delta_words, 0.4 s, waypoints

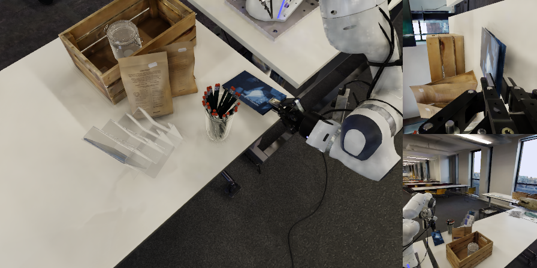R 214 768 490, -64 30 71, 19 95 -23, 14. Camera 827, 0 89 46, 100 -1 0

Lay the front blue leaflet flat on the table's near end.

R right 9 up 14 near 5 tipright 1 close 1
